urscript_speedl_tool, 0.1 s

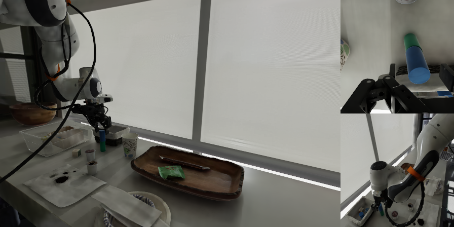R -361 333 917, 8 98 18, -92 1 39, 66. Camera 445, 1 23 97, 100 -4 0

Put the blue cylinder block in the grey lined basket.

speedl(in_tool([0.000, 0.000, 0.000, 0.00, 0.00, 0.00]), a=5)
rq_move(179)
